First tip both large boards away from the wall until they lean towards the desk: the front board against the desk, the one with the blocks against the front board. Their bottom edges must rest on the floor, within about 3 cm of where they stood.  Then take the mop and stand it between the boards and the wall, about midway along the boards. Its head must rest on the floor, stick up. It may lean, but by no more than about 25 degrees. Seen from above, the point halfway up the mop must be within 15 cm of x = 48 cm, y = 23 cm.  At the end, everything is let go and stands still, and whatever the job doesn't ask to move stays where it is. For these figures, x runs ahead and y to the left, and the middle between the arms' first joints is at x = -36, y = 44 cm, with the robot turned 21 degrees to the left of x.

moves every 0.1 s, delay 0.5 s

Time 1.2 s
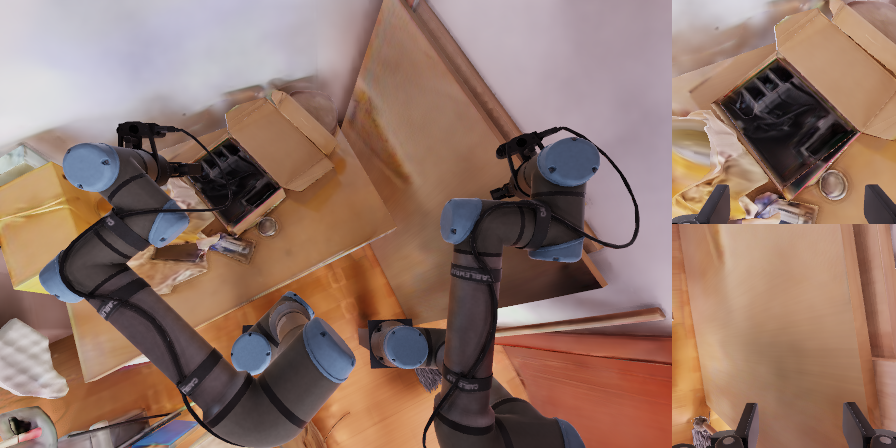C573 R619680328531591526588462528055 L404683344498588547600500504088

R543503505 L478498521
R529504505 L485499514
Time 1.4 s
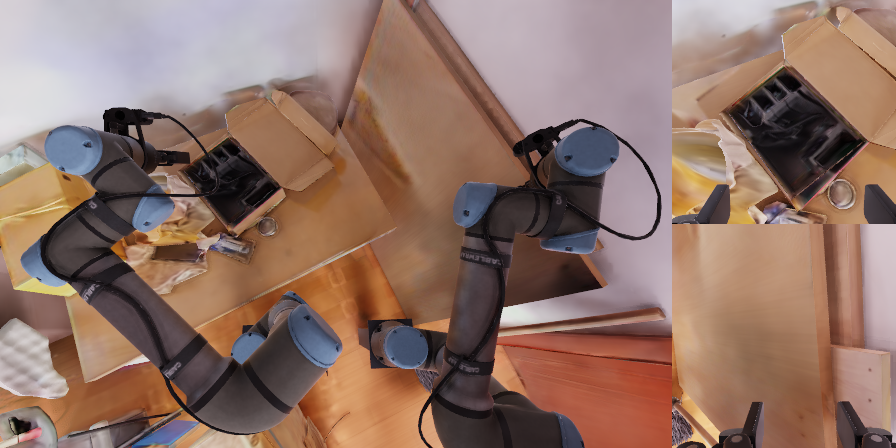C573 R631677329538590523584456533049 L398681349498588547600500504088

R522503503 L489499510
R510502502 L495499505
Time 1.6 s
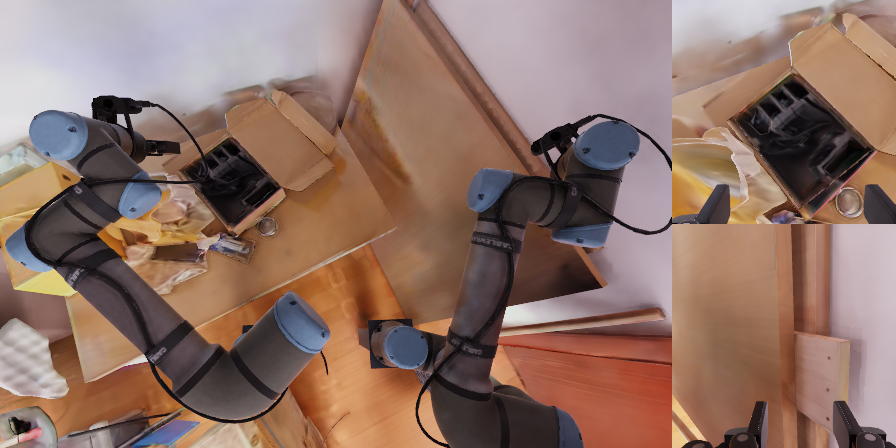C573 R646676329543588520580452536044 L391679356498588547600500504088

R505500501 L497500503
hold
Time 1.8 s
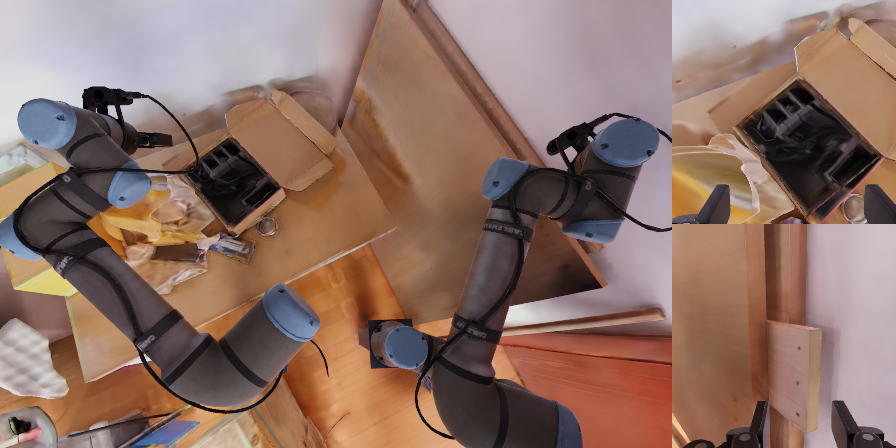C573 R652676330544588520579452537044 L388679359498588547600500504088

hold
hold
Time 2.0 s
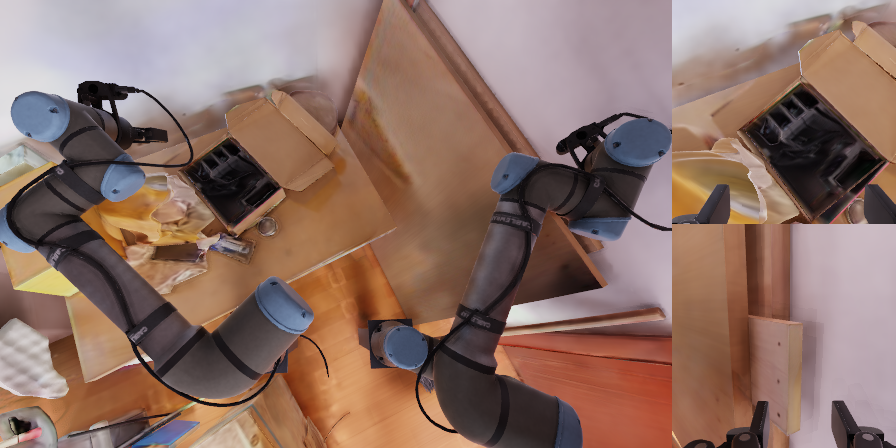C573 R658677331544588520579452537044 L385679361498588547600500504088

R501506502
R502512503
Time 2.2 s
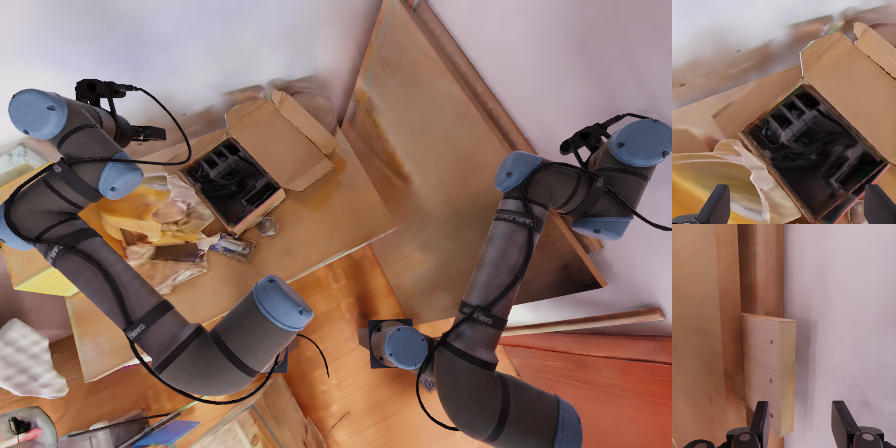C573 R659677331544588520579452537044 L384679362498588547600500504088

R504523505
R506528506
R505530505
R504527504
R503522502
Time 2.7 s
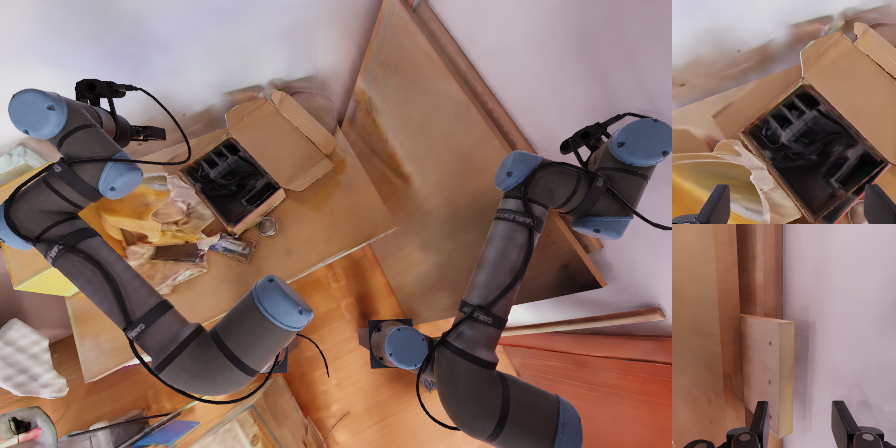C573 R659679332544587520579452537044 L384679362498588547600500504088

R503518501
R502514500
